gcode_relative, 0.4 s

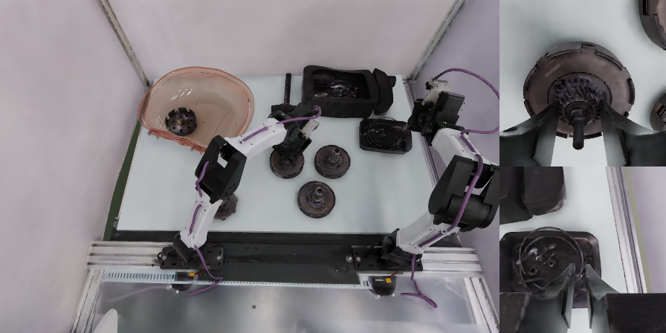R 440 -436 135, 80 -13 -58, -16 -99 -1, 12. L 351 -15 52, 24 -22 -95, -68 -74 0, 44. Camera -156 64 950, 46 6 -88, 2 -100 -6

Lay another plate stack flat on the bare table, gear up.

T1 G91 G1 X0.0 Y0.0 Z0.7 A0.0 B0.0 C0.0 S11.8
T2 G91 G1 X1.5 Y-1.5 Z33.5 A0.4 B0.5 C0.0 S0.0
